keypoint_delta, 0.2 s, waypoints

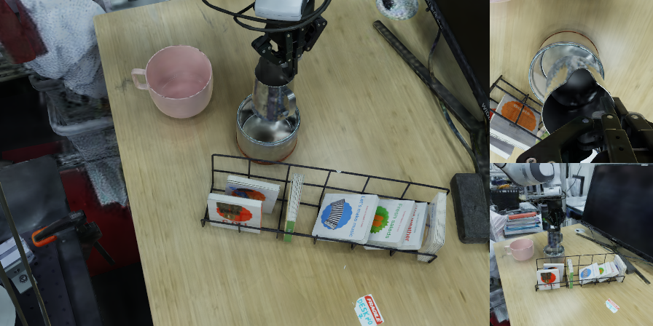R 76 776 581, 7 99 -14, 86 1 50, 7. Camera 957, 0 89 46, 100 0 0

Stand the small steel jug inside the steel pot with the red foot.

R488489492508499500498499494
